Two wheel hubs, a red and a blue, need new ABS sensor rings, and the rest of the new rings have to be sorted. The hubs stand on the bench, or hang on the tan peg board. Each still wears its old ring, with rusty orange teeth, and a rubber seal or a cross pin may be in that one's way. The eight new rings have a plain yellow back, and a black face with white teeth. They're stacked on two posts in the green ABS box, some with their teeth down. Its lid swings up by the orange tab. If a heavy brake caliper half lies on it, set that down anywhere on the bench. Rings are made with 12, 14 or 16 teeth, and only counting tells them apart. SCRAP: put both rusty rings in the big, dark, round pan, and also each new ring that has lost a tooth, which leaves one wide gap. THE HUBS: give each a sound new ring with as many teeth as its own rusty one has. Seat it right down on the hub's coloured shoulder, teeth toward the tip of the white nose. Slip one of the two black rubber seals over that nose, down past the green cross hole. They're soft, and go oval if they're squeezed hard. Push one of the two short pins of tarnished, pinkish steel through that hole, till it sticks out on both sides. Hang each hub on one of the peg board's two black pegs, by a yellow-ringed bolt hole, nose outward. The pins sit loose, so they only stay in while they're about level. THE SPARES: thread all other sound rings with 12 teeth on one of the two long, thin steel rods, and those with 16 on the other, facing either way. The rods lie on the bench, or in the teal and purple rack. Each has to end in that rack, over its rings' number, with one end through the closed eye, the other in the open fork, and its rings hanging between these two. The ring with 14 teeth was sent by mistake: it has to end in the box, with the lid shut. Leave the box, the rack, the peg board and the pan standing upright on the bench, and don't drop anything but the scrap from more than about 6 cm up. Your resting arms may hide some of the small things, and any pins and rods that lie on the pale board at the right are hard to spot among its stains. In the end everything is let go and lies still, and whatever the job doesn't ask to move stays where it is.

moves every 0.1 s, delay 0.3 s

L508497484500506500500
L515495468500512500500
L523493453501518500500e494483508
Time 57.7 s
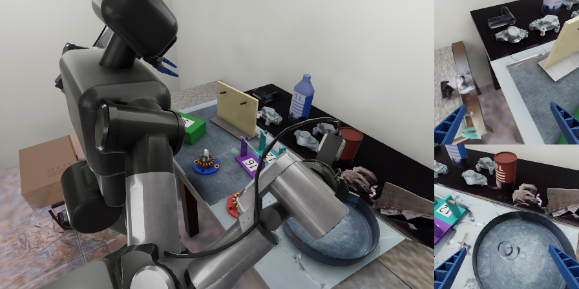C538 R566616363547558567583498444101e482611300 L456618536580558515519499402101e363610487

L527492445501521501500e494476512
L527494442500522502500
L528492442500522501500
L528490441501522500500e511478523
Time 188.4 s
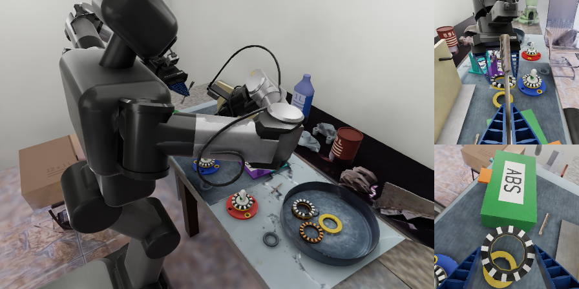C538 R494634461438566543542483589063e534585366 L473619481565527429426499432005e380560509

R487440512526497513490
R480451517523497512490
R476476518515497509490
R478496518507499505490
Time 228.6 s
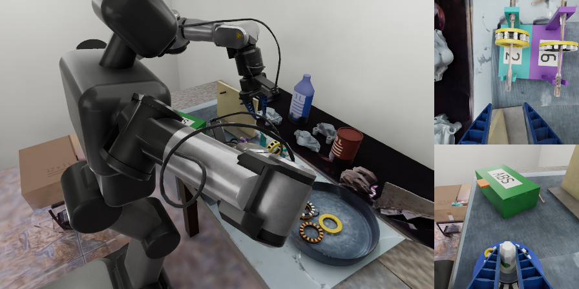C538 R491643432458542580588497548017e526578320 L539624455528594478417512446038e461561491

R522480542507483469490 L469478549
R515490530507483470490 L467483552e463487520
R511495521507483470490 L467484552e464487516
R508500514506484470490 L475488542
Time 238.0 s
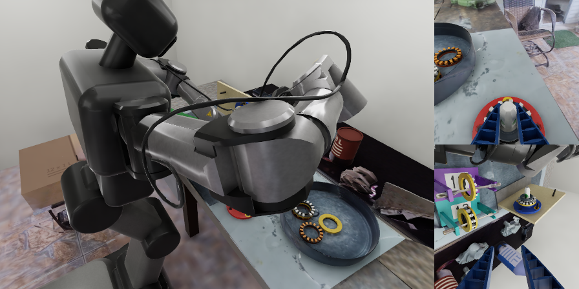C538 R545603418484568572458430557033e517553313 L522652379532541414406500465017e458605486

hold
L500490500
L500479500
L498469506502502498490
L496466512505503497490
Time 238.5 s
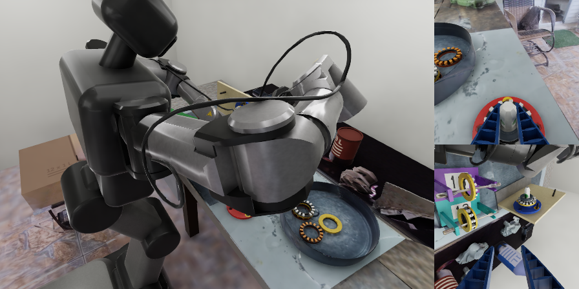C538 R545603418484568572458430557033e517553313 L522652379532541414406499465017e458603487

L486473532515509495490
L475481549523515492490
L475482557525516492490e483459525
L475480556524516492490e482464520
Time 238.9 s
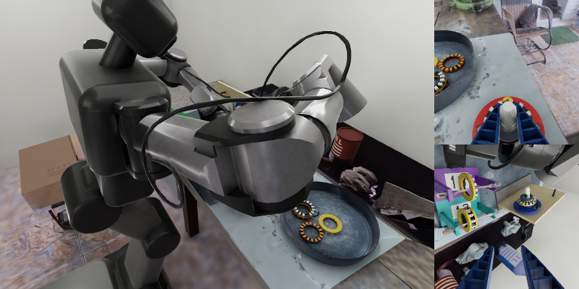C538 R545603418484568572458430557033e517553313 L519642383528547416405502469017e459592492

L475480555524516492490
L474481555525516492490
L475481555525516492490
L475482556525516492490e479473510
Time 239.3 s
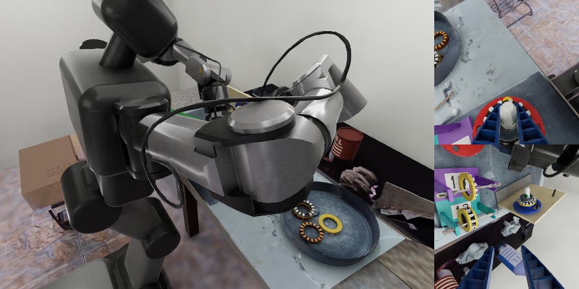C538 R545603418484568572458430557033e517553313 L507637407515573433402518497017e453575501

L474482556525517492490e477478509
L475483555524517492490
L481488556523515493490
L486494558523514493490
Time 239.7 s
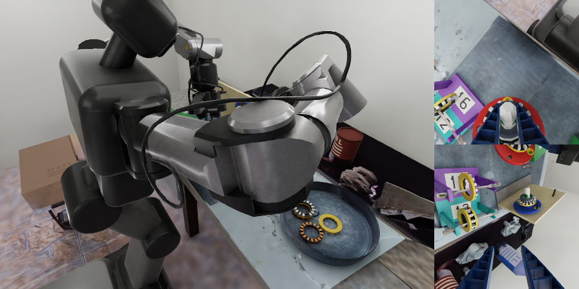C538 R545603418484568572458430557033e517553313 L495631431510592462407522529017e445561505

L495503560522514493490
L500510561521513494490
L505515561519512495490e480495506
L507518561519511496490e481497505
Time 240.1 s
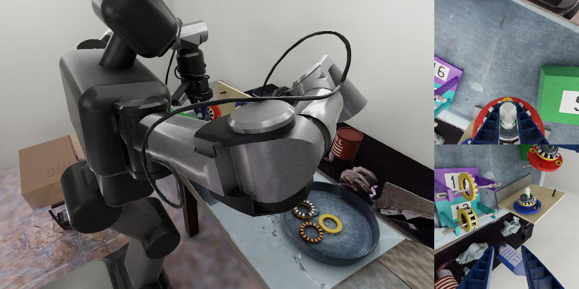C538 R545603418484568572458430557033e517553313 L487628455514599492419516557017e435554508

L506513548515508497490
L503510533510506498490
L502504516505503498490
L500501504
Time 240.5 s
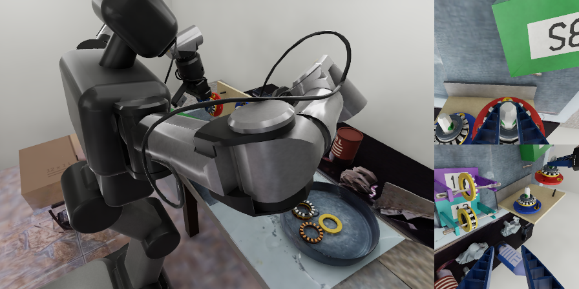C538 R545603418484568572458430557033e517553313 L490634480522596517431503573017e428553511

hold
hold
hold
hold
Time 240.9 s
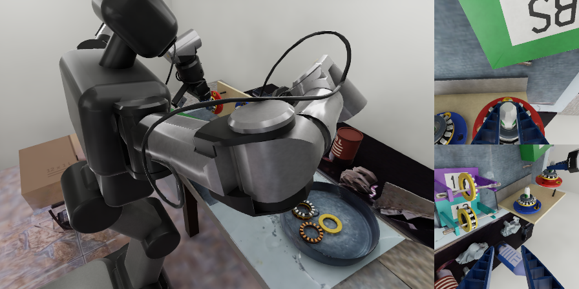C538 R545603418484568572458430557033e517553313 L490636487524595522434499575017e426554512

hold
L504500501
L507500502
L508501502499500501490
L508502502
L505501501e504493496
Le502492497
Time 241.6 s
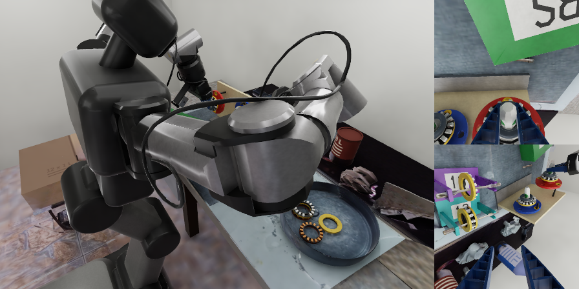C538 R545603418484568572458430557033e517553313 L492636487524594522434499575017e427554511

hold
hold
hold
hold
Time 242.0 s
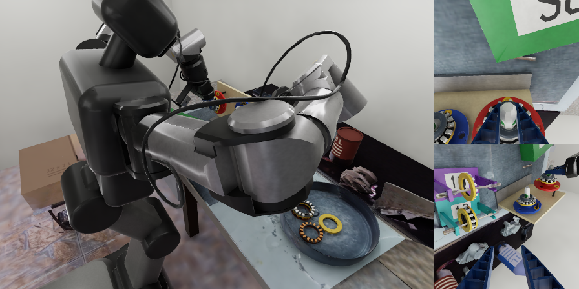C538 R545603418484568572458430557033e517553313 L494636487524595521434499575017e428552511

hold
L501500501
L502501502
L505502504
L508503507
L505502505e502496498
L502501502e501494498
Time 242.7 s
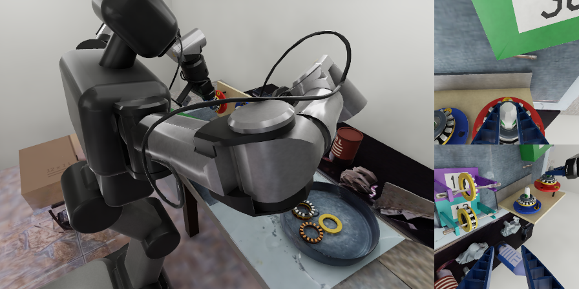C538 R545603418484568572458430557033e517553313 L494636488524595521434500575017e428552510

hold
hold
hold
hold
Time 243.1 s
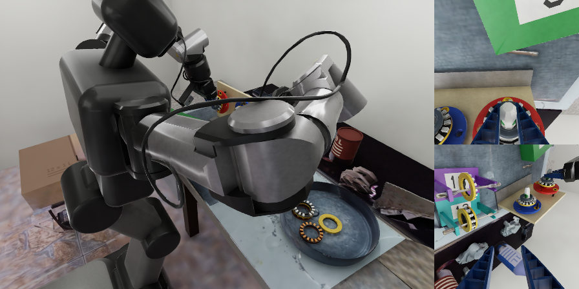C538 R545603418484568572458430557033e517553313 L496637490524595521434500575017e429552510

L504501504
L509502508
L509503508
L507504506
L503503503
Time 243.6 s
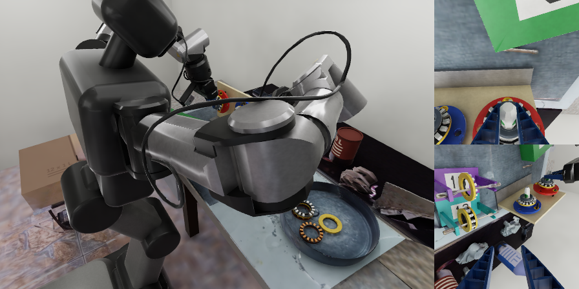C538 R545603418484568572458430557033e517553313 L497637491524595521434500575017e429552510

hold
hold
hold
L500500500500500500518
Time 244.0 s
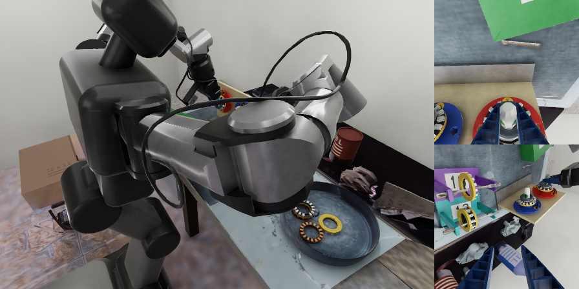C538 R545603418484568572458430557033e517553313 L500638493524595521434500575017e430552510

L500500500500500500518
L500500500500500500514
hold
hold
hold
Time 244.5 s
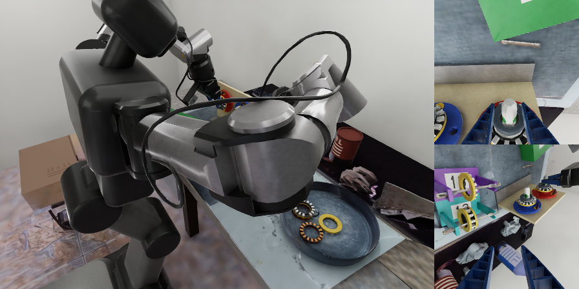C538 R545603418484568572458430557033e517553313 L500638493524595521434500575033e430552510

hold
L492493493
L485485487
L485481492494493501500
L486482498488486501500
L490485507484479502500
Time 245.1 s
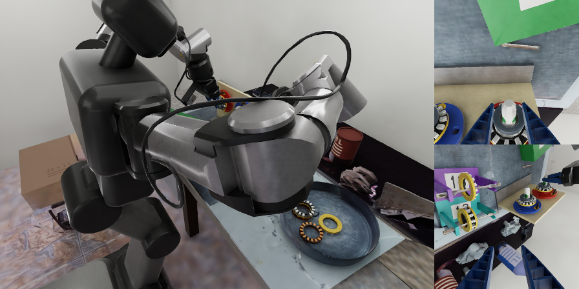C538 R545603418484568572458430557033e517553313 L498636491524595521434500575034e429552510

L492487510481476502500
L492490512480475502500
L492493512479475502500
L493501512479475503494
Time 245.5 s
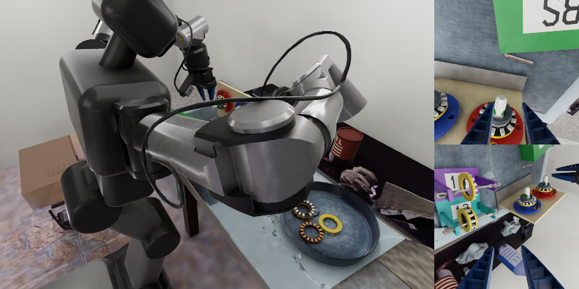C538 R545603418484568572458430557033e517553313 L492629490517598507419510557034e422549511

L492507513480475503494
L491517512480475503495
L490525513479475503500
L489535513479475504500
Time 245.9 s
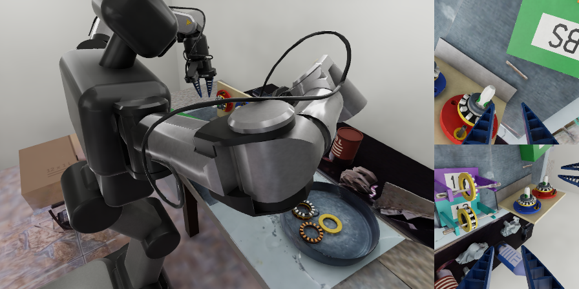C538 R545603418484568572458430557033e517553313 L489628494516597483404519520030e414552513

L490541513479475504500
L489545512479475504500
L488545512479475504500
L490536509484481504495
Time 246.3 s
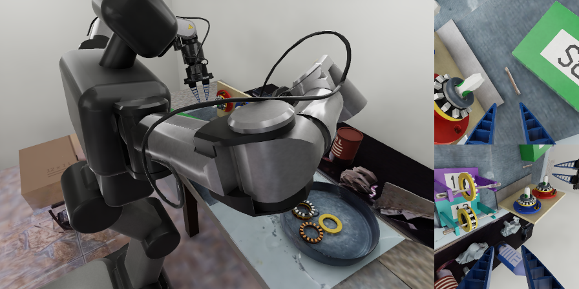C538 R545603418484568572458430557033e517553313 L487638499523589460403516480027e409558515

L492527507489486504495
L497513502495493501500
L498505501
hold
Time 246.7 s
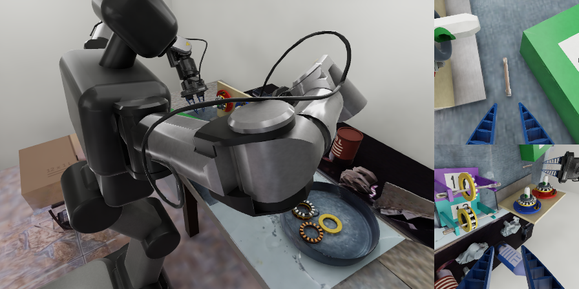C538 R545603418484568572458430557033e517553313 L483653503534578447414502449024e407567517

hold
hold
L502507495
L505514490
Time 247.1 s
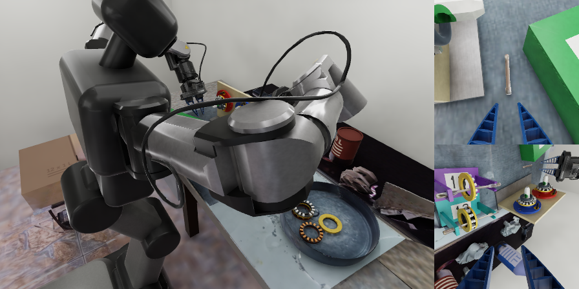C538 R545603418484568572458430557033e517553313 L483655503535577447416500445022e407569517

L506518486
L505519487499499501500
L503513491
L501508494
L500504498500500501488
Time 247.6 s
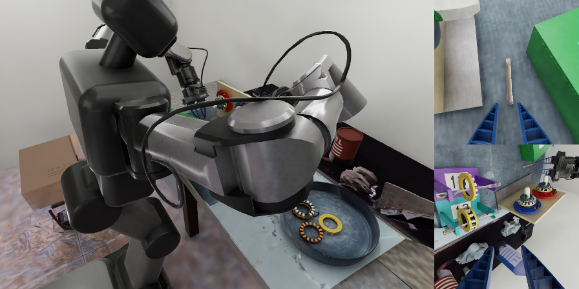C538 R545603418484568572458430557033e517553313 L486660500536577447417501445022e409571517

L499502498500501501488
L499501499500500500494
hold
hold
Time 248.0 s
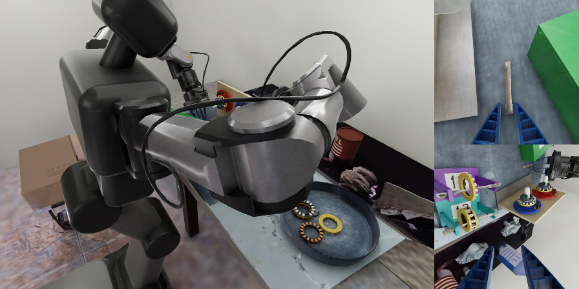C538 R545603418484568572458430557033e517553313 L486663498536577447417500444014e410573517

hold
L500500500500500500489
L500500500500500500489
L500500500500500500493
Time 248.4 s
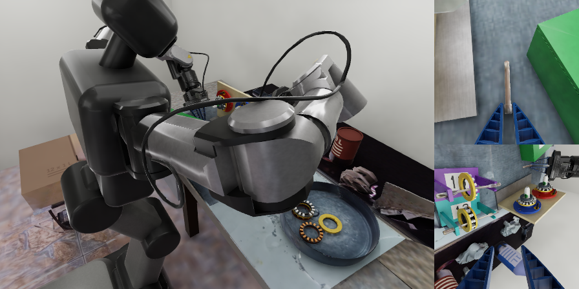C538 R545603418484568572458430557033e517553313 L486663498536577447417500444011e410573517

L500500500500500500493
L500500500500500500493
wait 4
R500504497500508504500 L500482501
R501509494500516509500 L500464501501500499493
R501515490499523513500 L504458511509498487493
R500518489499528515500 L506460519516495478493
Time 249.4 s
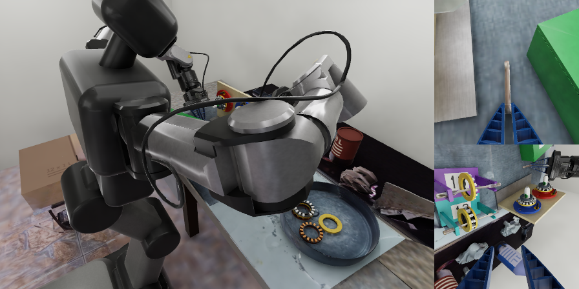C538 R545603418485568572460429558033e516553312 L486662498536577446417500444008e409572517

R498518489499528515500 L502464524518493475493
R498518489499528515500 L502465523519493473493
R499514491499522512500 L499478515512495483493
R498511493499515509500 L498490507506497493493
